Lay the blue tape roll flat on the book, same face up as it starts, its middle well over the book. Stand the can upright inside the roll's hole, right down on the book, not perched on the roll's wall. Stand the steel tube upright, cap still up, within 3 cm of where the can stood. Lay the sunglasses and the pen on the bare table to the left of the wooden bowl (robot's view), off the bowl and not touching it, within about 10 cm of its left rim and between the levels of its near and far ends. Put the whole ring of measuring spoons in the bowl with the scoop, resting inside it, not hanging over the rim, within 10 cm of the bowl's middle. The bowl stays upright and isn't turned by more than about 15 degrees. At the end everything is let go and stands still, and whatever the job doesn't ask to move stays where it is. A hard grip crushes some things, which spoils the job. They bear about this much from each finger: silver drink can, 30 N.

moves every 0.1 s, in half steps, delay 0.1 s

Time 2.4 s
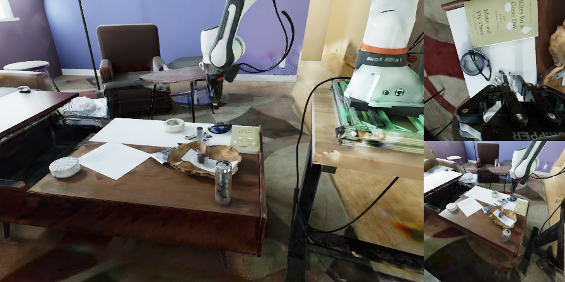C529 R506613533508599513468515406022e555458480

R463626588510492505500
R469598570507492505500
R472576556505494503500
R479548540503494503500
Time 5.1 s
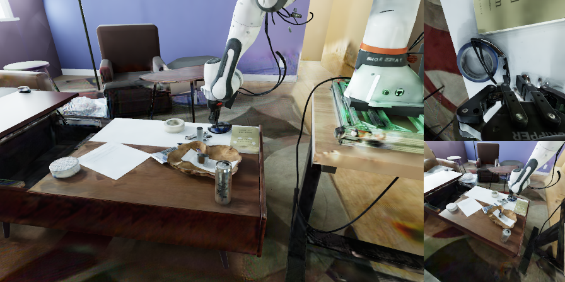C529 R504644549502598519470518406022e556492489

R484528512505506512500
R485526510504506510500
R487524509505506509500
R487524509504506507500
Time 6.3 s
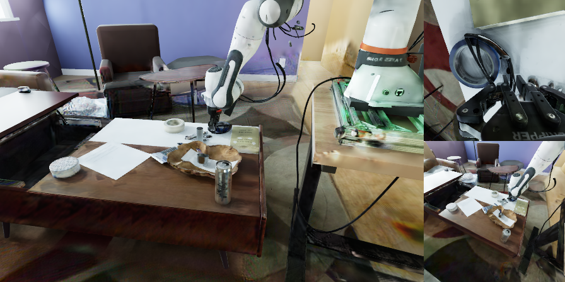C529 R502652552499598520469519407022e558503489

R493504498501506504500
R494504500501506504500
R496502498
hold
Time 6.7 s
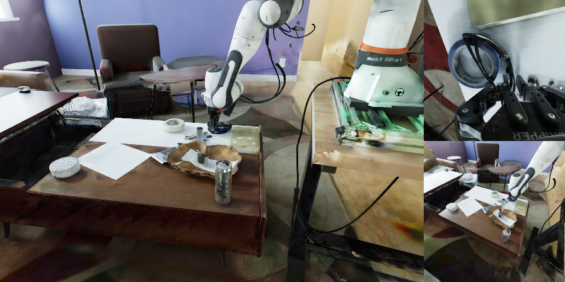C529 R502653552499598520467518407022e558504489

hold
hold
hold
hold
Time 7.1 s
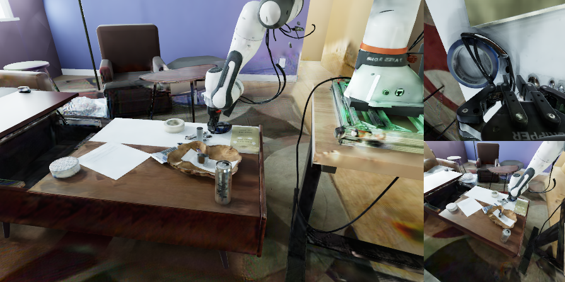C529 R501653552498598520466518408022e559504489

hold
hold
R504500502
R505500503
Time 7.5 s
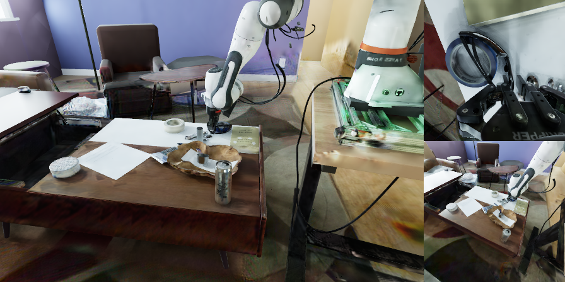C529 R501653552497598520466518408022e558504489

R505500503
R504498502501500499478
R503498503501500499478
R503498500501500499482
R501500499501500499492
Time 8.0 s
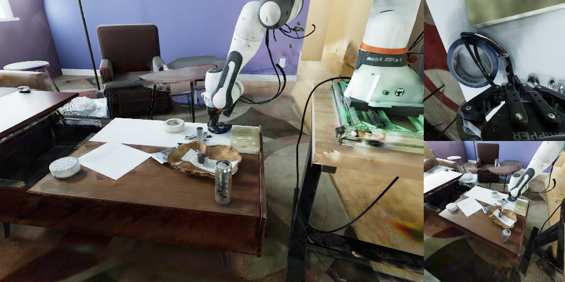C529 R501653552498598521466519408007e558504489

R501500499500500500495
R500500500500500500495
R500500500500500500495
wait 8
R501490499
R502480496
R505456490
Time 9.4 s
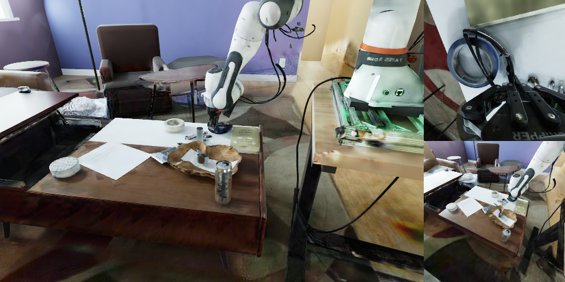C529 R501653552498598521466519408005e558503489

R507432483
R504402459496506498495
R501378435493508498495
R490376392492514497495
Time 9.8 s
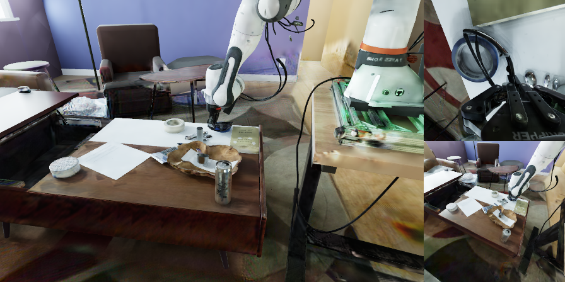C529 R501647551496597522465519408005e556497487

R483380354490516498495
R477404326490520498495
R473424313490520498495
R472446314492522499495
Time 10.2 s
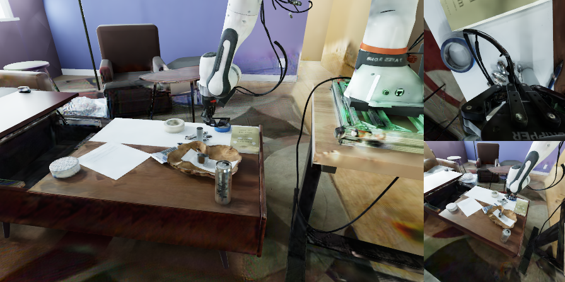C529 R494633532497598519457516411005e550480478

R470460321490524501495
R467468329491526502495
R462470333491526502495
R456472333491526502495
